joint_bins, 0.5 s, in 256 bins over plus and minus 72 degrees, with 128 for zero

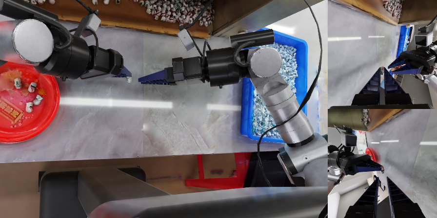R joints -26 -38 27 -95 -94 69 -73, 296 -17 89, -4 84 -55, 2 -55 -84, 25. L joints -32 52 -49 -96 110 44 77, 311 22 74, 4 -84 -55, 2 -55 84, 11. Camera 155 200 715, 10 -40 -91, -1 -92 40

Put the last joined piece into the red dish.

126 133 131 131 131 125 128 63 128 128 128 128 128 128 128 0
